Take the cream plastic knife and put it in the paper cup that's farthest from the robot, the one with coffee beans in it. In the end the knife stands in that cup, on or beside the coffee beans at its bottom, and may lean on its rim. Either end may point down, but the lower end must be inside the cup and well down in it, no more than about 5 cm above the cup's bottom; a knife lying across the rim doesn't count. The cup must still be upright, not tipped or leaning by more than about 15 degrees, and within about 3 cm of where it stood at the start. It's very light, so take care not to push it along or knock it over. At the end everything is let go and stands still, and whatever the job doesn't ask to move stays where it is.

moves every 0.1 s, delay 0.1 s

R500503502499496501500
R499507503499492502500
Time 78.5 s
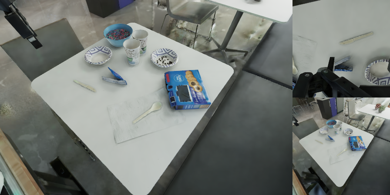C555 R413576355516599497440512579088e359473252

R499512506497485504500
R499517509497480506500
R499520512496476507500
R499521514496475508500
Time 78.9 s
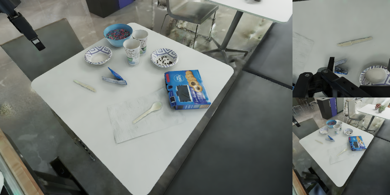C555 R412580356513599496427513567088e361472255

R499520516495474508500
R499519518495474508500
R499519519494473508500
R500519519494473507500
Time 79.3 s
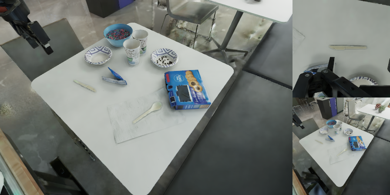C555 R411587358508599492412511546088e367472260

R501519518493473506494
R502519518492473505494
R503519517492473504491
R503519516491473503500
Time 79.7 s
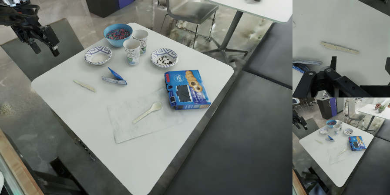C555 R410593362505599488403508521082e373473268

R503519514490473503491
R503518513490473502495
R503518513489473501491
R503517513489473501494
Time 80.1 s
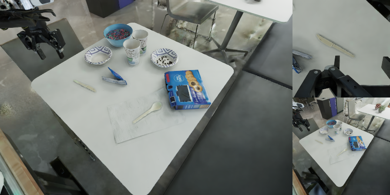C555 R410600364507598482400506495071e378475276

R503517514489473500491
R503518514489473500495
R504518513489473499492
R504518513489473498500
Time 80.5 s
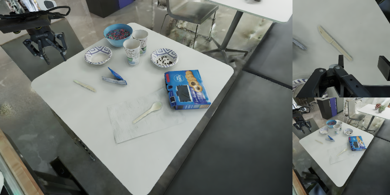C555 R410606367513596476405505468062e382478284

R504518513490473498493
R504518513490473497500
R504518512490473497500
R505518512490474496500
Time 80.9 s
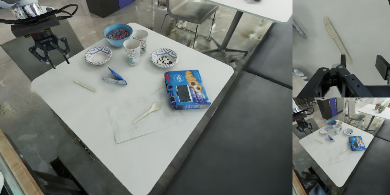C555 R410613369523593472417503444055e385481290

R506518511491474495500
R506518511491474494500
R507517510492475494500
R506515510493477495500
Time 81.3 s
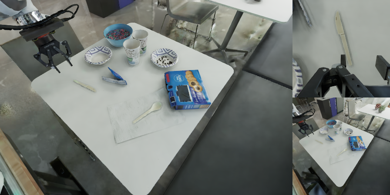C555 R411620370534590472434502425055e387484296

R506511510495481496500
R506509509497487497500
R507507509498492498500
R507507508499494499500
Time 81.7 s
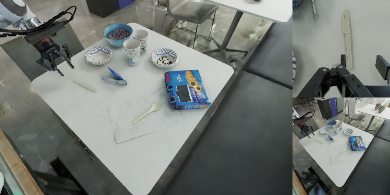C555 R411623370541587473446500416055e387486299

R507507509500495499500
R507508509500496499500
R507506509501497499500
R506504508
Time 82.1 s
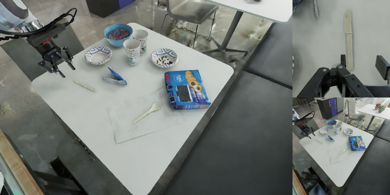C555 R412626370542587473448499414055e388487300

R506502509
R505500509
R505499509
R505499508
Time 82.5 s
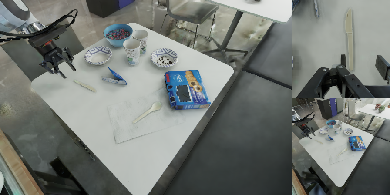C555 R412626371542587474449499414055e388488301

R504499507
R502500505
R501501503
hold
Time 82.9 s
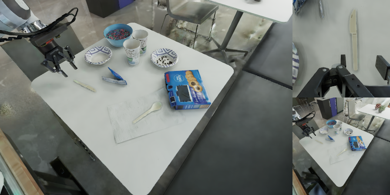C555 R413626373543587475449500414055e388488301

hold
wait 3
R501508498
R503518496500499500500
R504525495500499500493
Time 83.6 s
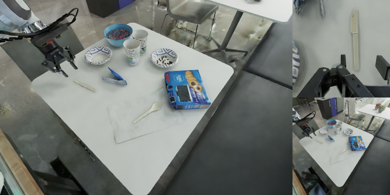C555 R414627373544587475450500413055e389489302

R503527494500499500493
R502524494500500500495
R501519495
R500514496
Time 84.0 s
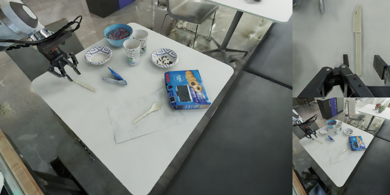C555 R415635371543587475452499412048e391492305

R500511497
R500508498
R501507498
R501508498
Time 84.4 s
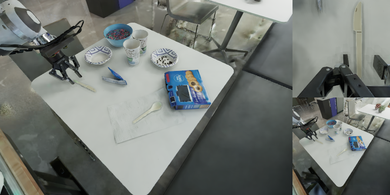C555 R416638371543587475452499412048e392493306

R501508499
R500506499501502499494
R499504500501502499494
R499502500501502499491
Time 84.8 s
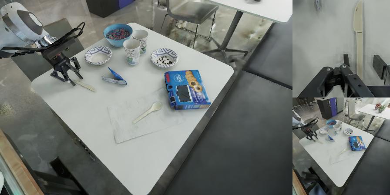C555 R416640370543587475452499412041e392494307

R499501501
R499501500501502499492
hold
R499502500501501500493
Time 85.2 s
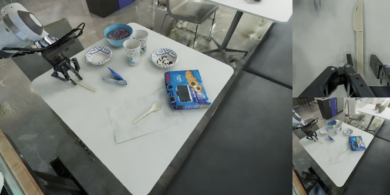C555 R416640370544587475452499413033e392494308

hold
R500501500500500500466
R500500499500500500470
R500500499500500500472
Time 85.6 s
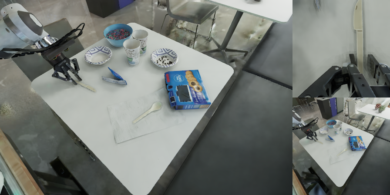C555 R416640371544587476451500413017e392494308

R500501499500500500483
R500501498500500500491
R500501499500500500491
R500501498500500500491
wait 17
R500489499500501501491
R501478500
R505465506502507504491
R509454512504511507491
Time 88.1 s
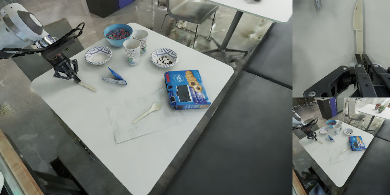C555 R416639371543587476450501414009e392493306

R514447518505514509491
R518445523505515510491
R519447524505515510491
R518450524504515510491
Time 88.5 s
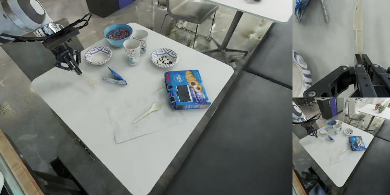C555 R422627377533592477436503423009e393490302

R517453523505515511491
R516454523505515511491
R517454523506515511491
R517453522506515510491
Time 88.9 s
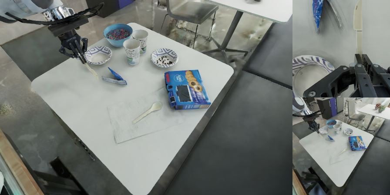C555 R430616384522595480424504435009e395489299

R518453522507515510491
R518453522507515510491
R518454522508515510491
R519455523508515510491
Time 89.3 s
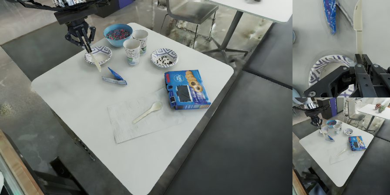C555 R438606391513598486413505450009e398488297

R520457524509515510491
R521459525509516510491
R523462526510517509491
R525465527511518509491
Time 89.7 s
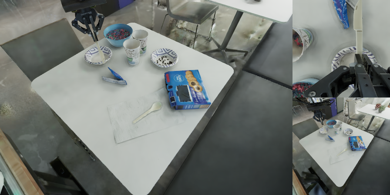C555 R447596397506600495406504466009e400489295

R527469529512518508491
R528471530513519508491
R531474532514520507491
R532475534515521506491
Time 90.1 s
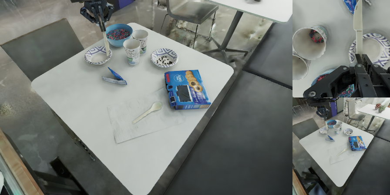C555 R457588402503600506401504485009e404490295

R534477534516521505491
R534478534517522504491
R533480533517522503491
R532482531517522502491
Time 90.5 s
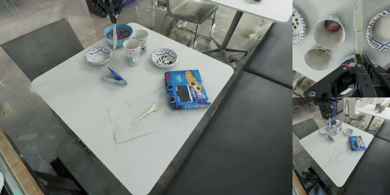C555 R469584410505598521400503509009e407492296

R530483530517522500491
R529484529517522499491
R527485527517522498491
R524486524516521498491
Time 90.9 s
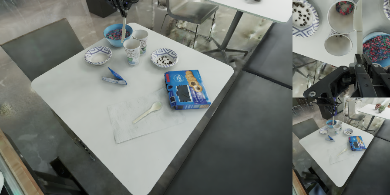C555 R480581417515593534405503532009e408494297

R514489518511515499491
R511490515510513498491
R509490513508513497491
R510490512508512497491
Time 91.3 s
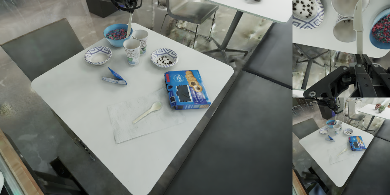C555 R485579422524588542412501548008e408495299

R506492509506509497491
R505494508504506498491
R504495507502504499491
R505494508
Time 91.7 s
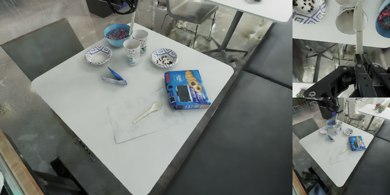C555 R488579424529585544417500555008e408496300

R506493510501502499491
R507492512
R506493512502501499491
R505493511
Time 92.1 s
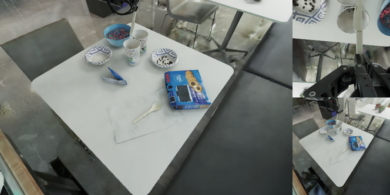C555 R489579425530585544418500557008e408496301

R504493509
R503493508
R502492507
R502492507
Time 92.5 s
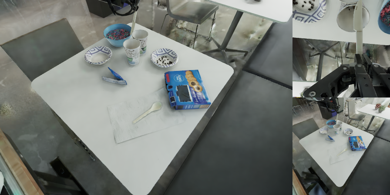C555 R489579425531584545418500557008e408497302

R501494506
R501497504
hold
hold
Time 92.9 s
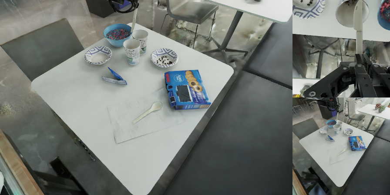C555 R490577427531583546418500557008e408497302

R499501498
R499501498
R499500498
R499499498
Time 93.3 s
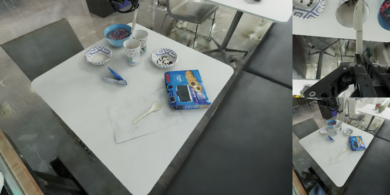C555 R490577427531584545418500557008e408498302

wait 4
R505504506501500499491
R512508513502500498491
R518517521506500495491
R523525526511500492491
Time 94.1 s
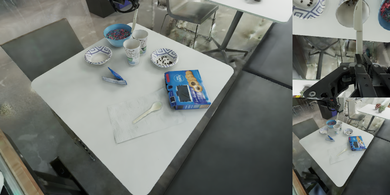C555 R491578428531583545418500557008e409500304

R521536524514500490491
R516544518514500490491
R508547510511500492491
R502543504508500495491
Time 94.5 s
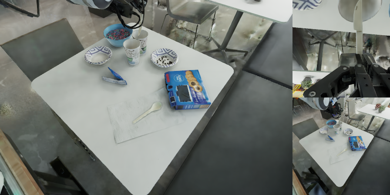C555 R496590434538575554418501557008e412507308

R499529500506500497491
R498522499504500498491
R499517498503501498491
R499515497503501498491
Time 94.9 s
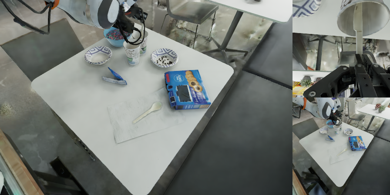C555 R496599434539573556418500557008e414512311

R498515498503500498491
R498515498503500498491
R499513497
R499511497
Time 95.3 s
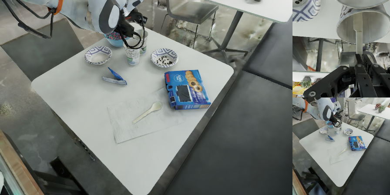C555 R496603434540572557418501557008e414514312

R499510497
R499510498
R499510498
R499507498
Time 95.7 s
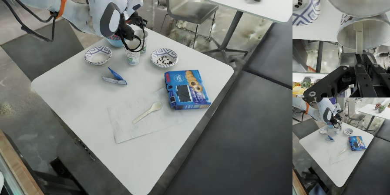C555 R496606434540572557418501557008e415516313

R499504498
R499502499
hold
hold
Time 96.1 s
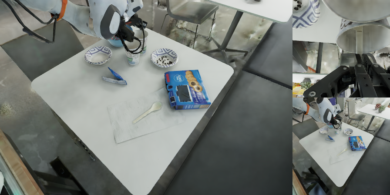C555 R496607434540572557418501557008e415516313

hold
R499501498
R499502497
R499501498
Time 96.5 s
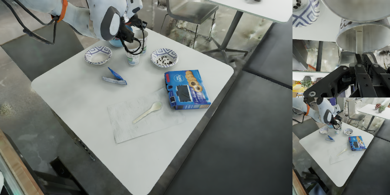C555 R496607434541571558418500557008e415516314

hold
hold
hold
hold
R500498499499500501529
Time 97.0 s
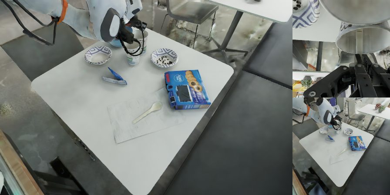C555 R496608433541570558418500557008e415516314

R500498499499500501529
R500498499499500501528
R500498499499500501518
R500499499499500501508
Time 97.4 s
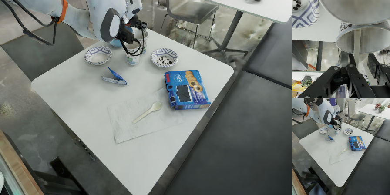C555 R496607434541570558418500557038e415516313

hold
hold
hold
hold
